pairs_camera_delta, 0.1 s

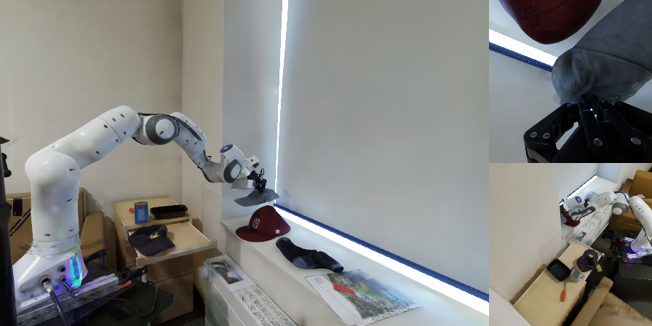R 100 152 1373, 53 64 55, -77 11 63, 13. Camera 539, 3 -99 -12

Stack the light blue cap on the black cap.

position x=-3 y=-4 z=-3 rotation rx=-0.2 ry=-0.1 rz=-0.2 grip=-13
